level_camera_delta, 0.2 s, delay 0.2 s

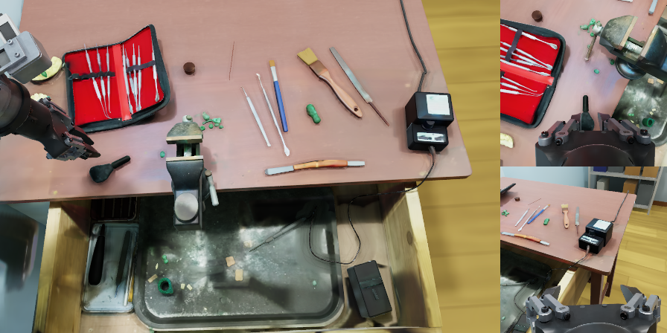R 417 613 151, -36 60 72, 89 0 45, 90. L -257 615 284, 23 96 14, 54 -1 -84, 25. Camera 719, 0 93 38, 100 0 0

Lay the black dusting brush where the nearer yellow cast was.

L495493502501499503501
